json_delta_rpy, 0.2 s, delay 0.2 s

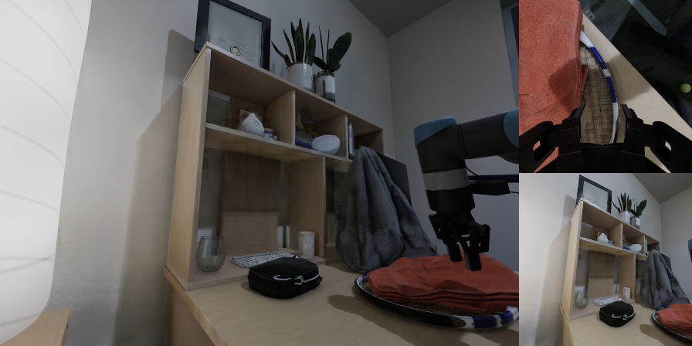R 511 -145 140, -12 -22 -97, -49 86 -13, 39. Camera 581 506 239, 60 -79 15, -80 -60 3

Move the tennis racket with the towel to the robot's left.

{"arm": {"position": {"x": -6.5, "y": -4.2, "z": -8.8}, "rotation": {"roll": 2.4, "pitch": -0.7, "yaw": 2.9}}}
